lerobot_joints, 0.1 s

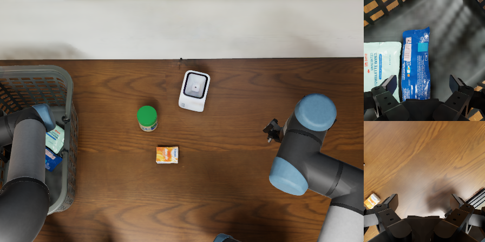R joints -205 -117 115 -88 -91 17, 328 -260 349, 0 -2 -100, -67 -74 2, 85. L joints -161 -71 112 -115 -97 144, 407 505 91, -20 -20 -96, -83 56 6, 85. Camera 44 9 1412, 32 0 -95, -1 -100 0
{"right_j1.pos": -204.7, "right_j2.pos": -116.7, "right_j3.pos": 115.0, "right_j4.pos": -88.4, "right_j5.pos": -91.0, "right_j6.pos": 17.3, "right_grip.pos": 100, "left_j1.pos": -160.6, "left_j2.pos": -71.4, "left_j3.pos": 111.6, "left_j4.pos": -115.2, "left_j5.pos": -96.9, "left_j6.pos": 143.8, "left_grip.pos": 100}

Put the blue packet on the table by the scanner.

{"right_j1.pos": -204.7, "right_j2.pos": -116.7, "right_j3.pos": 115.0, "right_j4.pos": -88.4, "right_j5.pos": -91.0, "right_j6.pos": 17.3, "right_grip.pos": 100, "left_j1.pos": -160.6, "left_j2.pos": -70.8, "left_j3.pos": 111.8, "left_j4.pos": -115.3, "left_j5.pos": -97.2, "left_j6.pos": 143.8, "left_grip.pos": 100}
